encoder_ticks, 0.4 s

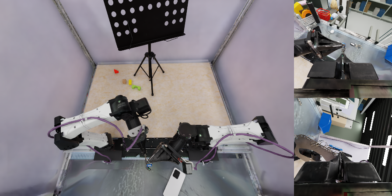R joints 90 51 32 13 -48 -110, -99 14 298, -75 66 -5, -21 -16 96, 3. L joints -69 75 79 -83 74 73, -63 53 305, -88 -39 -26, -43 90 9, 2. Camera -111 19 860, 48 3 -87, 0 -100 -4
3069,2634,2411,2201,1501,797,3,1266,2905,2952,1103,2890,2879,2

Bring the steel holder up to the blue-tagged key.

3069,2634,2411,2201,1501,797,0,1260,2894,2932,1135,2884,2855,0
